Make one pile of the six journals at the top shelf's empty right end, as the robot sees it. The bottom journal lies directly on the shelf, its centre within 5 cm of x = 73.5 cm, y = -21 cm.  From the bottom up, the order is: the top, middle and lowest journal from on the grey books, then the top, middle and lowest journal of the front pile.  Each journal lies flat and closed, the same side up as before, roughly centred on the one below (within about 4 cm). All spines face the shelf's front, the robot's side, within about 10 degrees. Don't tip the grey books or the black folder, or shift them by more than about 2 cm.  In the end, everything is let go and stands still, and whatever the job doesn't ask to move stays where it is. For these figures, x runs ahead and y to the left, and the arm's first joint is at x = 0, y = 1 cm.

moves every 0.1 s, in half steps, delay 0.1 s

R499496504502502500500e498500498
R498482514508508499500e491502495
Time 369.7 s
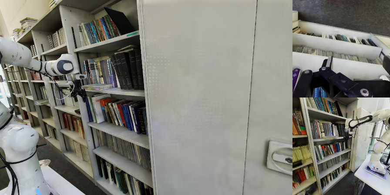C513 R375559508505600508412500548088e339481387

R496460530518518499500e482504487
R493432547531528496500e466508481
R489402561543540496500e448512472
R486374569553550498500e430518465
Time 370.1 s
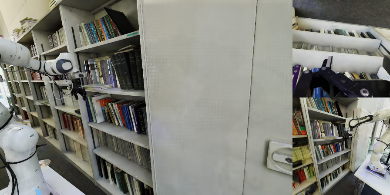C513 R374552514507598518417496556088e336482386

R483352572561558499500e416524465
R479336574569562500500e402532467
R475326573575566501500e391540474
R469322570578568504500e379548484
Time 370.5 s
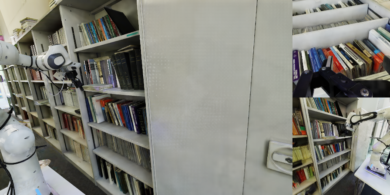C513 R371530527516587546436474572088e325485383

R462324565580568508500e371558497
R456334562583566510500e367566513
R454348562583562512500e364576528
R453368560583558514500e366584545
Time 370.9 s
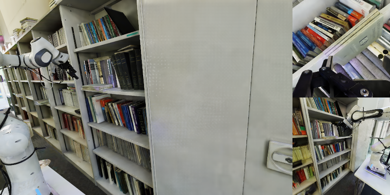C513 R363504538531563571462440570088e309492383

R455392560583554516500e370592562
R458418563581548516500e378598575
R464444563577542515500e388604587
R473470563570536516500e401606595
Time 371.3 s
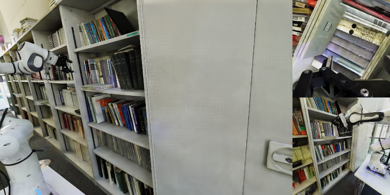C513 R354490548544535583482413546088e293504390

R483490562564530516500e415608599
R493504560560526515500e428604601
R502514557555522512500e443600597
R509522550547518511500e457592589
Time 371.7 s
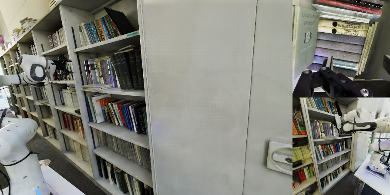C513 R351492557553514584494402520088e283516402

R512522542541514510500e468580578
R511516532533510509500e476566563
R509506524525506506500e485548546
R504496515516504502500e491532531
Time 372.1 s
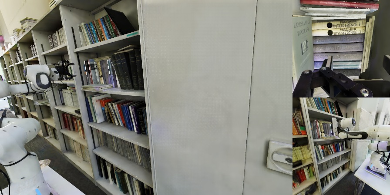C513 R353497562557504582499400506088e279525410

R501490510512502502500
R499488506508500501500
R497488506508500501500
R499490506506500501500
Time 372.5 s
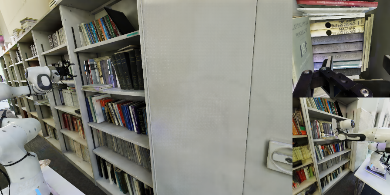C513 R353497562558502581499400503088e278527412

R499490506506500503500
R501492506
R501494504
R501498504
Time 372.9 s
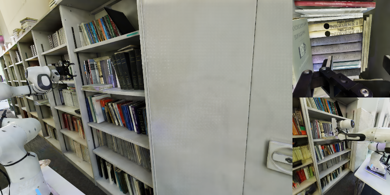C513 R353496563558501582500400501088e278527413

hold
hold
hold
hold
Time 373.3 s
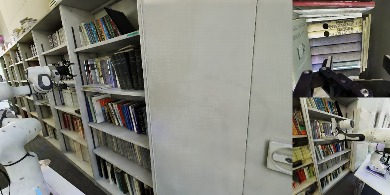C513 R353496564558501581500400501088e278528414

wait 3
R516492513498500502500
R533486525493500503500
R552476544489500506500
R568472559484500510500
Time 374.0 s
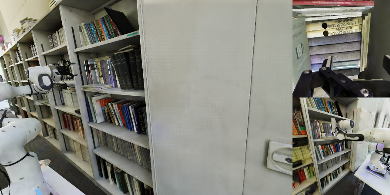C513 R356494565559500581500400500088e279526417

R567472565482498512500
R569470569480496511500
R566468572478494513500
R562470574476494513500
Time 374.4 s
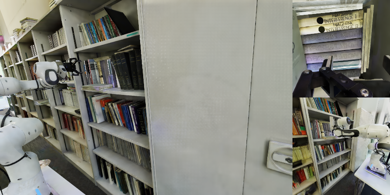C513 R367490573561507579505400505088e286520425

R562466574476494513500
R562464574478494513500
R562464572478494513500
R558468571480494509500
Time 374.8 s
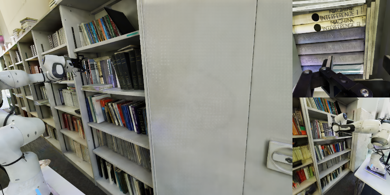C513 R378487582560517578511401512088e296514434

R551472566483492508500
R540478560487492506500
R529482551487494504500
R518484539490494502500
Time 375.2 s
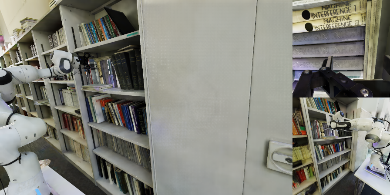C513 R386484591559522578515402516088e306511442

R511486532490494501500
R508490526490494501500
R507492521490496501500
R506492517492496501500
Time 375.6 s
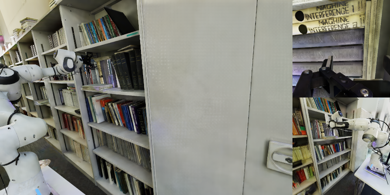C513 R389484595558523578515403517088e310511446

R506492515492496501500
R506492515492496501500
R506494513492496501500
R505492509492496501500
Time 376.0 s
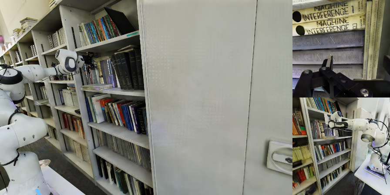C513 R390484598558523578514403517088e313512448

R501492504492498501500
R498492500492498501500
R494492499492498501500
R494494497492498501500
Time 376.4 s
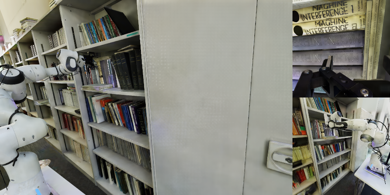C513 R391483599558523578514403518088e314512449

R496494497492498501500
R499494496494498501500
R499494496
hold
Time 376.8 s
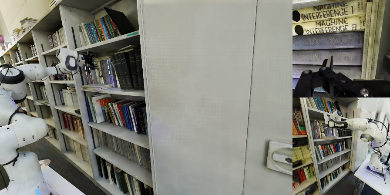C513 R391482598558525578514403520088e315511449

hold
R498504502
R498506502
R498504502
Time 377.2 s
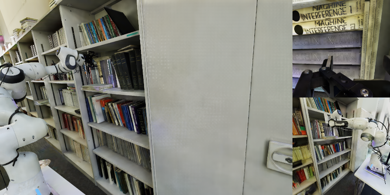C513 R390482598557526578515403521088e315510448

hold
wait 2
R512498512
R522496526
R529496537
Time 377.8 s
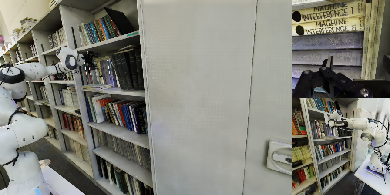C513 R391483599557526578515403522088e317510449

R534496541
R532496543
R526496540
R519498535
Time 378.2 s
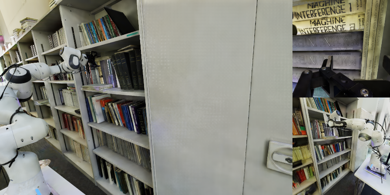C513 R396482604557526578515404522088e322511453

R513504532
R510508528
R508512526
R507518521
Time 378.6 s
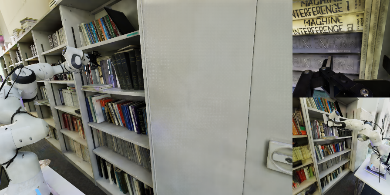C513 R398482607557526578513404523088e326513456

R506522517
R504524513
R502518510506502503500
R503512509506502503500
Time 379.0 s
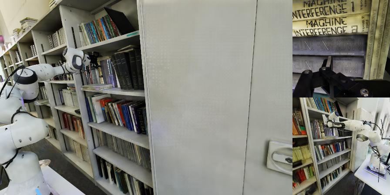C513 R398484608557527578513404524088e326514457

R503510507506502503500
R505510507506502503500
R505510507506502503500
R505508507506502503500
R505508507506502503500
R505508507
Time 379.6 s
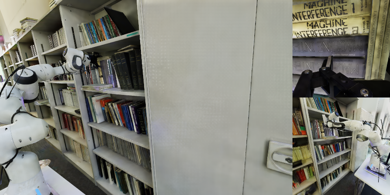C513 R398484608556526578515404522088e326514457

R505508505
R504508503
R504508501
R502508500
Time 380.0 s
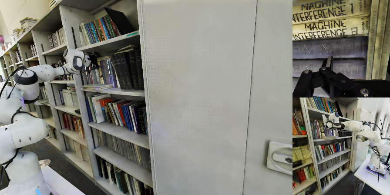C513 R398484609557525579515403520088e326515458

R502508500
R502508500
R502508498
R502508498
R500508498
R500508498
R500508498
R499510494
R496510489
R493510481
R488510472
R485510465
R481512463
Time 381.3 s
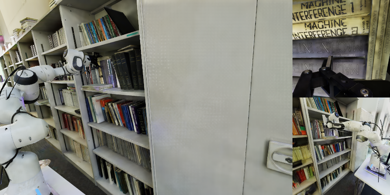C513 R398484608558524578514403520088e325515457

R479512463
R479512463
R481512463
R481512465
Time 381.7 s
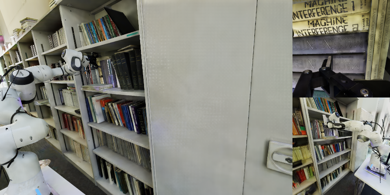C513 R397484605559523578514403519088e321514455

R482512469495496503500
R486512474495496503500
R487512478495496503500
R489512480495496503500
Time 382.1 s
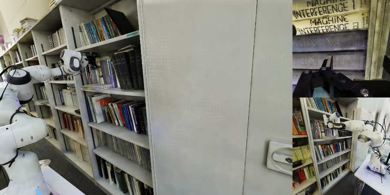C513 R396484603559523577514403518088e319514454

R488512482495496503500
R488512482495496503500
R490512484493496503500
R494504489
